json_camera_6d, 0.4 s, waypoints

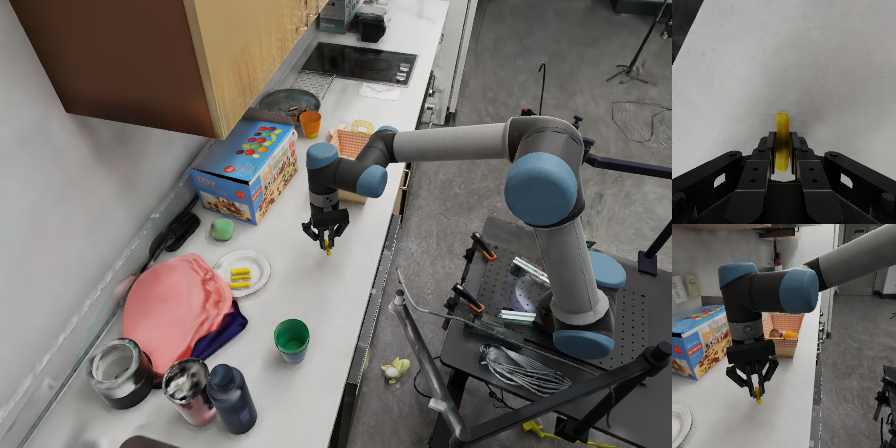R -26 52 1232, 3 75 66, -97 17 -16, 12. Camera 1188, 0 -68 -73
{"arm": {"position": [-0.026, 0.052, 1.232], "rotation": [0.233, 0.634, -0.737, -0.972, 0.174, -0.158], "gripper": 0.012}}

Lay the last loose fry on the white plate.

{"arm": {"position": [-0.090, 0.045, 1.228], "rotation": [-0.177, 0.669, -0.722, -0.984, -0.132, 0.119], "gripper": 0.000}}
